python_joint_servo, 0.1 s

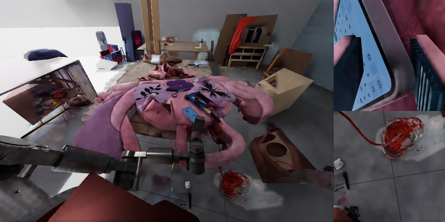R joints 139 -66 65 113 32 -117 -144, 407 -411 117, 50 0 -87, 0 -100 0, 74. L joints -118 -116 158 -65 40 83 14, 546 42 91, 85 7 -52, -52 -4 -85, 26. Torso joints 255. Base. Head 23 41. Camera 51 30 603, 69 30 -66, 39 -92 0
right.servo_j([2.419, -1.160, 1.127, 1.976, 0.565, -2.047, -2.520])
right.gripper.move(0.074)
left.servo_j([-2.052, -2.018, 2.765, -1.129, 0.694, 1.451, 0.241])
left.gripper.move(0.026)
torso.move(0.255)
base.move(0.000, 0.000, 0.000)
head.move(0.397, 0.719)

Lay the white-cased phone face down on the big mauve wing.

left.servo_j([-2.070, -2.017, 2.767, -1.144, 0.668, 1.469, 0.255])
left.gripper.move(0.000)
base.move(0.000, 0.000, 0.001)
head.move(0.394, 0.718)
